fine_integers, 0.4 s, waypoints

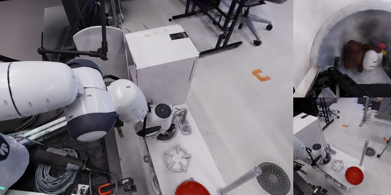R 569 195 -27, 8 19 -98, 98 -19 4, 73. Camera 390 -259 973, 12 57 -81, 98 -20 0
56886,19516,-2666,-23409,-19326,-2802,7306

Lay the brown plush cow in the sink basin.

55726,19674,-1889,-23302,-19039,-2847,7331
